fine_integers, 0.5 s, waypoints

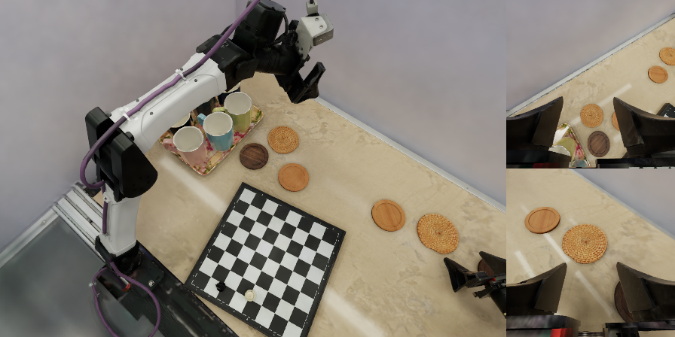R 533 -361 50, 65 70 -30, 74 -67 4, 88. L 585 191 265, 76 -48 -45, -54 -84 -2, 88. Camera 142 -1 762, 32 27 -91, 62 -78 -1
53278,-36144,5012,-20202,-9321,-15033,8796,58453,19063,26464,23500,-7104,14631,8832

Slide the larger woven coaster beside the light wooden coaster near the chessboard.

53048,-34869,1945,-20311,-9083,-14599,8860,58689,19034,24915,23718,-7066,14223,8860
